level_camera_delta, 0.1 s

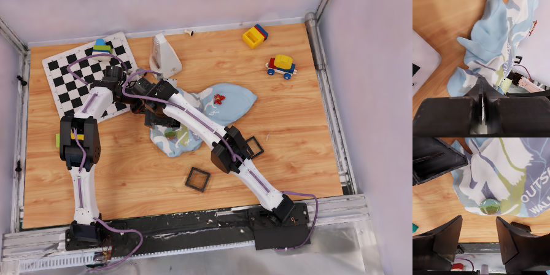R -143 1173 420, -5 99 16, 100 6 -6, 59. L -175 1233 502, 81 58 8, 57 -82 9, 0. Camera 1274, 0 95 31, 100 0 0

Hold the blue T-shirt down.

R500500500500500500499 L502487500501501495500
